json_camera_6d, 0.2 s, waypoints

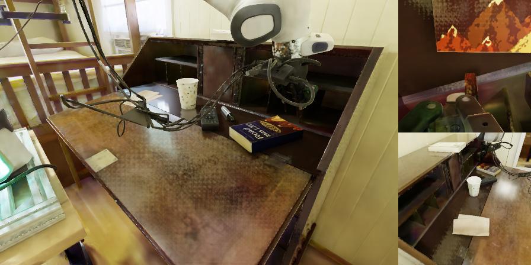R 290 -70 595, 31 77 55, -42 -41 81, 40. Camera 286, 0 -88 -48
{"arm": {"position": [0.290, -0.070, 0.595], "rotation": [-0.852, 0.484, -0.200, -0.422, -0.411, 0.808], "gripper": 0.040}}

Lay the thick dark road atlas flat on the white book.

{"arm": {"position": [0.319, -0.036, 0.621], "rotation": [-0.844, 0.511, -0.165, -0.416, -0.428, 0.802], "gripper": 0.040}}
